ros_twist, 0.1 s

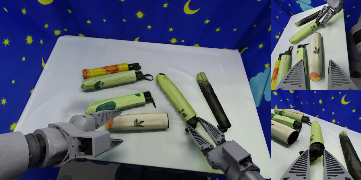R 374 -78 28, 82 30 -48, 43 -89 18, 42. L 350 209 109, 33 -53 -78, -93 -4 -37, 81. Camera 243 165 578, 46 -3 -89, -2 -100 2

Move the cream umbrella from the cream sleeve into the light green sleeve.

right_twist: {linear: {x: 0.000, y: 0.000, z: 0.000}, angular: {x: 0.00, y: 0.00, z: 0.00}}
right_gripper: {position: 0.064}
left_twist: {linear: {x: 0.000, y: 0.000, z: 0.000}, angular: {x: 0.00, y: 0.00, z: 0.00}}
left_gripper: {position: 0.081}
